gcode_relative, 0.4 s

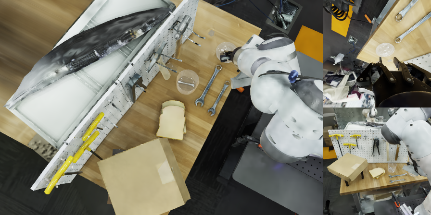R 420 -135 86, 29 -34 -90, 77 64 0, 47. Camera 461 383 1410, 7 -14 -99, -88 -48 0

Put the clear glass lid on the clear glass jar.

G91 G1 X6.1 Y-6.9 Z-18.8
